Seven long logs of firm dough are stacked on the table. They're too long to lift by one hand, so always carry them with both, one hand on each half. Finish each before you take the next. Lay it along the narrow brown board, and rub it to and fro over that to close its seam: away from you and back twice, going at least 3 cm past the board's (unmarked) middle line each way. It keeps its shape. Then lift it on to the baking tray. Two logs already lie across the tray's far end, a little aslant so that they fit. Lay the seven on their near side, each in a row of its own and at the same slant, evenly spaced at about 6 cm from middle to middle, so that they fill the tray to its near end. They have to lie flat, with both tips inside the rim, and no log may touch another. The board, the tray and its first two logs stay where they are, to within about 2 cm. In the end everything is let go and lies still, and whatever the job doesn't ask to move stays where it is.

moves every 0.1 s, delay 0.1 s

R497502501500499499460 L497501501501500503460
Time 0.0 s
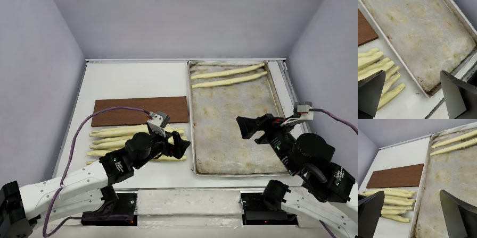C560 R553635331469510595587543524085 L501669329566528569574460446085

R495504502500498497460 L495502501501500506460
R490507503499496495463 L490503502502501511464
R486510504499494493490 L488502504503502514491
R481512505500491490494 L483499506505502518494
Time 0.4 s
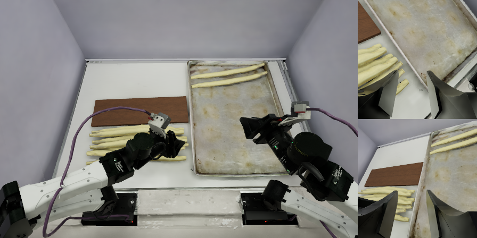C560 R553636331469511594588542524044 L500671329565531569575463446044

R478514506500489489500 L479496509506503521500
R475513507501488489500 L476499508505505524500
R473511507502487489500 L474501508504506526500
R472510507503486489500 L472505507502508527500
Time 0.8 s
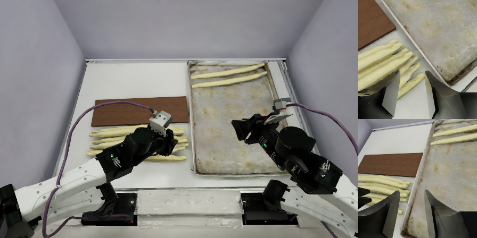C560 R546643333462520590590531531038 L493672331559542569580481443038

R472510507503486490500 L472508505501509528500
R470509508503485490500 L471510505499510528500
R469510508504484490500 L471510504498512527500
R468510509504483490500 L469509505496513526500
